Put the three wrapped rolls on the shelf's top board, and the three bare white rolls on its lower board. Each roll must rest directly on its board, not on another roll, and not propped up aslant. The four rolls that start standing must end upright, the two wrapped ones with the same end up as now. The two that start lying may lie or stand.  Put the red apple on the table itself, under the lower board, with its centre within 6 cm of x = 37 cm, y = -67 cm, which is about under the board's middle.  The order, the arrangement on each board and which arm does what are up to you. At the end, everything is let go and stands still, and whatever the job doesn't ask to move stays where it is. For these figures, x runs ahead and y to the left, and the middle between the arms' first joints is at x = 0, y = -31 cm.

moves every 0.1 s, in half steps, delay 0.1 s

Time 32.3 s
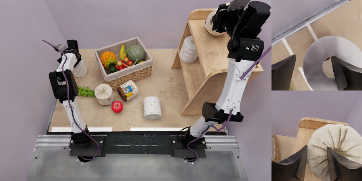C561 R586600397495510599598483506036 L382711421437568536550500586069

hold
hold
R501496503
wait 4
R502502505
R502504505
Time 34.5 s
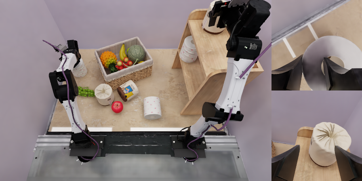C561 R586595401495500600598481505071 L382711421437569536550501587035

R499506538502500505500 L498482504
R495488509506500505500 L500464504
R489462469510500507500 L505430503503502504490
R484446444512498506500 L511394501503506506490
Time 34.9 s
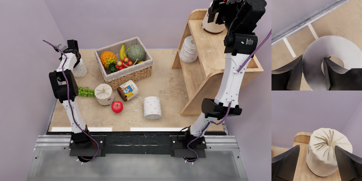C561 R588595408495497600598480504071 L382711421437569535550502587034

R448446410507490508500 L524352497510512512490
R415448381502482510500 L534312500518518518490
R382466367494474511500 L549284496526524523490
R364490366488470510500 L556252493534526526490
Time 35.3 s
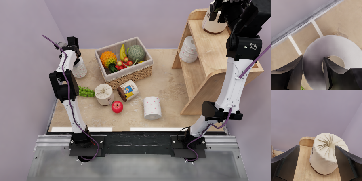C561 R581585398491489599598480506071 L385705418437571533554509584034

R369522375479468510500 L558232488543528527490
R379546390471470508500 L558232483547528527490
R389566402468470506500 L567250476546530524490
R389576411464468504500 L575268473544532520490
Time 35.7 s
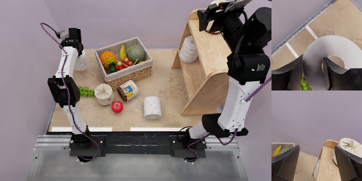C561 R559577374471483594595481525071 L396680417438562548566508575034

R393582406463464501500 L593284474545538514490
R398572397468460501500 L604294473545542510490
R402572393469456500500 L620310472546550503490
R402572388470452498500 L635322474547556497490
